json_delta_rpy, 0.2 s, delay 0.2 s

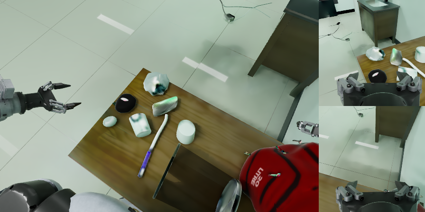R 662 -322 273, 56 17 -81, 28 -96 -1, 90. L 301 457 278, 78 -29 -55, -37 -93 -3, 90. Camera 132 -36 980, 38 25 -89, 55 -83 0

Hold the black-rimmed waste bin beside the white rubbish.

{"left": {"position": {"x": 12.0, "y": -3.3, "z": -17.4}, "rotation": {"roll": 5.5, "pitch": -0.4, "yaw": -2.2}}}
